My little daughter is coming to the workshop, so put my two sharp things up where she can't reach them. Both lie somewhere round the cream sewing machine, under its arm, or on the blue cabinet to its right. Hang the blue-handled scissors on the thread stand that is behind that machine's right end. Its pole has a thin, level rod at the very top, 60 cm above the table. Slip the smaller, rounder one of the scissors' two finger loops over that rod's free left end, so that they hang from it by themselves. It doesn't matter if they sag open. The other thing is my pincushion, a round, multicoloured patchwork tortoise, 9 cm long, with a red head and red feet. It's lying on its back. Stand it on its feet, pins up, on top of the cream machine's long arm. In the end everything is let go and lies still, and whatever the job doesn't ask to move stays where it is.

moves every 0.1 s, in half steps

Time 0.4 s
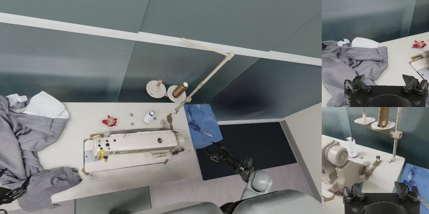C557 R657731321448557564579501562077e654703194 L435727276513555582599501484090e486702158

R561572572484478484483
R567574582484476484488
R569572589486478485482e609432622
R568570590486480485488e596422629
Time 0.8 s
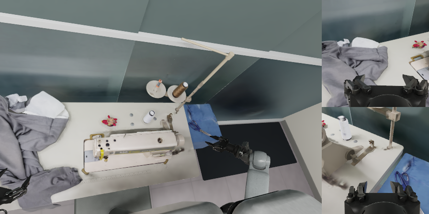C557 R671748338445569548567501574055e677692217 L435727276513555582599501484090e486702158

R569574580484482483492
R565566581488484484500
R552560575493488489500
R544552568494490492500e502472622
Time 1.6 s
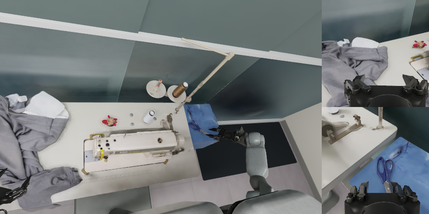C557 R685764356448578534557501582050e685681249 L435727276513555582599501484090e486702158

hold
hold
R499526502
R499552502
R495568503497500501500
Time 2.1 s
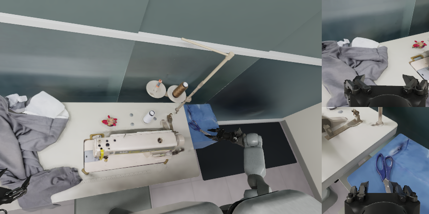C557 R685771356448578534556501583050e683683252 L435727276513555582599501484090e486702158

R493566508496498499500
R489546528495494496500
R486528544494490494500
R483510553495492494500
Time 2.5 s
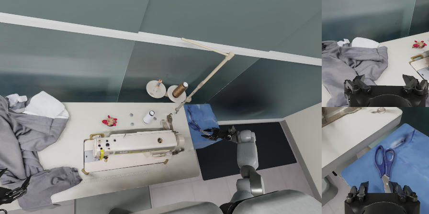C557 R685780361450582528552502585050e676686264 L435727276513555582599501484090e486702158

R483504553497494495500e452504581
R481510534e457510556
R470512528503500505500
R480518510
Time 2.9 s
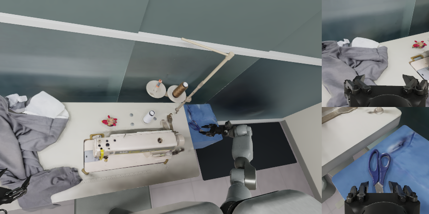C557 R682783366451583526550502587050e670687273 L435727276513555582599501484090e486702158

R487516507
R492510504499500502460
R496504501499500502460e489506507
R498500499500500500461e491508501
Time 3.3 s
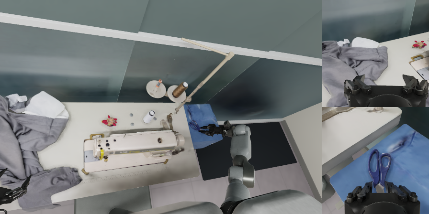C557 R682784367451583526550502587032e668687275 L435727276513555582599501484090e486702158

R494500500500500500469
R494500500499500502468
R496500499499500502468
R497486501
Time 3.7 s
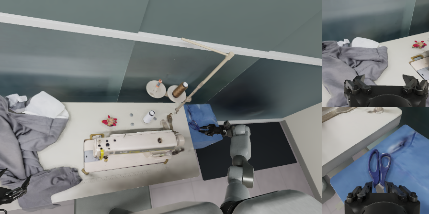C557 R681784367451583526550503587032e668687275 L435727276513555582599501484090e486702158

R499472502
R502452507
R505440506
R505458506
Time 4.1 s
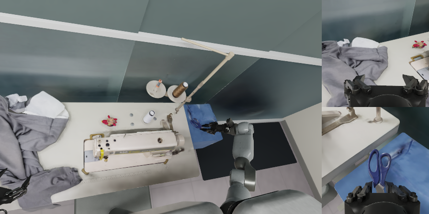C557 R680775368450583526550503587032e670688272 L435727276513555582599501484090e486702158

R506484502
R503500497
hold
hold
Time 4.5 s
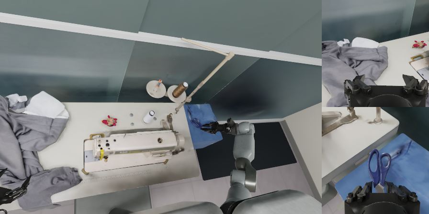C557 R681775368451583526550503587032e671687271 L435727276513555582599501484090e486702158

R502498501
R502498501
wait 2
R486490498501500503490
R470480497505500506490
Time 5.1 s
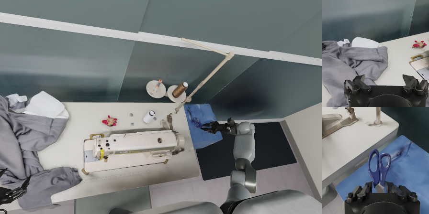C557 R679773368449582527550502586032e671688269 L435727276513555582599501484090e486702158

R444464491507500511490
R425456485508502513490
R405444481511500518490e524514422
R396438478512498523490e525506426
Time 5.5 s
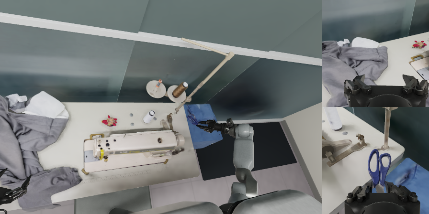C557 R662761367440572534551503586032e674693257 L435727276513555582599501484090e486702158

R401434473508496521490
R400428479507496523490
R395420486508496528490
R396418491506496529490e508500475
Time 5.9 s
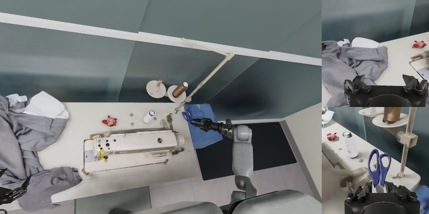C557 R640745364427558536549508587032e674695248 L435727276513555582599501484090e486702158

R401414496506496529490e511492485
R409418495505494525490
R408412500504494526490
R406406506504494528490e492504512
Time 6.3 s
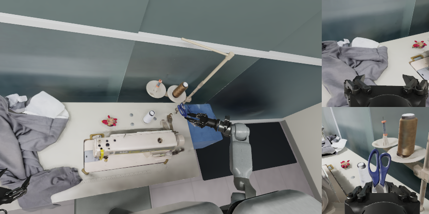C557 R621728364416541535544515589032e674696247 L435727276513555582599501484090e486702158

R406400512504494528490e496500520
R410406514502496526490
R411402518502496528490
R406400519502494528490e480508536
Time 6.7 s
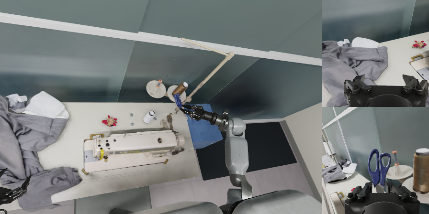C557 R602708367408523532537522590032e670698252 L435727276513555582599501484090e486702158

R409398524502496528490e481502540
R411402523500496525490
R410400526502496528490
R409396528501496530490
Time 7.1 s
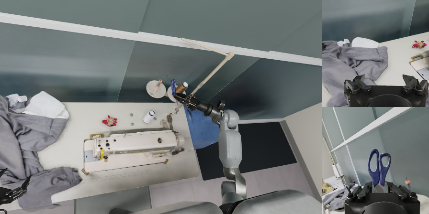C557 R587691371405508530531528591032e665700259 L435727276513555582599501484090e486702158

R411394531499496529490e454510555
R411392531499496529490e451506556
R416396533497496529490
R418394535497498530490
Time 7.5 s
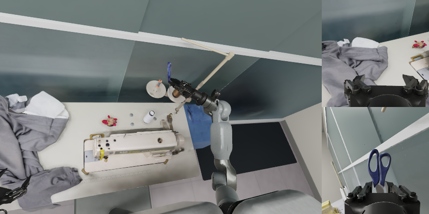C557 R567668378405487529522536590032e652703272 L435727276513555582599501484090e486702158

R425388539496500534490
R431382541495498536490e424502556
R454390540494500534490e441492549
R474400536491500529490
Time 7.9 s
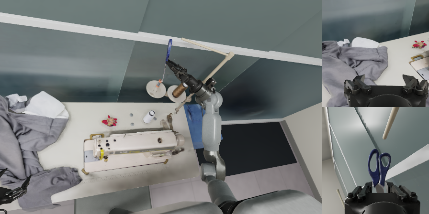C557 R556646386411467530513545588032e639703281 L435727276513555582599501484090e486702158

R495422528491500522490
R507436523494502519490
R512458516496502513490e510488509
R505472510497500510490e527486506
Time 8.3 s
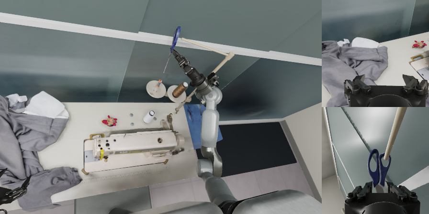C557 R557634390416457532507550586032e635702285 L435727276513555582599501484090e486702158

R502494507
hold
hold
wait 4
R509508492
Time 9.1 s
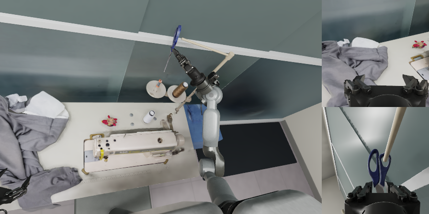C557 R557634391416457533508551586032e638701285 L435727276513555582599501484090e486702158

R518514483
R524512484
R523506493e542490486
R524500497e547484492
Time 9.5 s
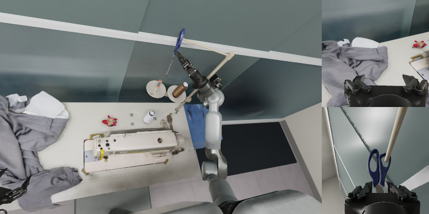C557 R561635388416456532507551586032e642701282 L435727276513555582599501484090e486702158

R523508499
R523506499
R522504496
R526504498
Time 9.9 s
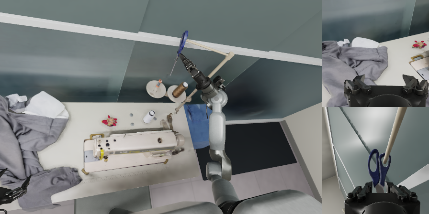C557 R566636388416457533508551586032e647700281 L435727276513555582599501484090e486702158

R530502497e537486490
R547502496498506506490e537496474
R560506496497510510490
R558508495496510513490
